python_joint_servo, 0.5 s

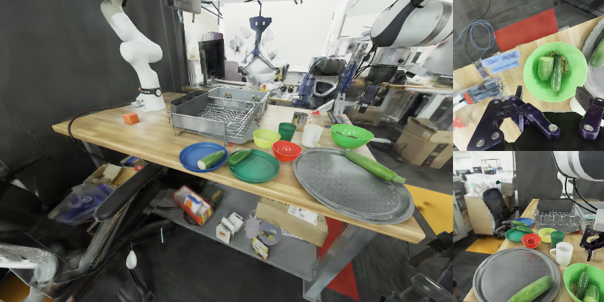R joints -16 33 -14 -103 12 134 -59, 575 -314 155, -1 0 -100, -37 93 1, 88. Camera 263 485 359, 74 -39 -54, -45 -89 2
arm.servo_j([-0.272, 0.568, -0.253, -1.795, 0.217, 2.344, -1.023])
arm.gripper.move(0.088)

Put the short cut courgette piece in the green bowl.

finish()
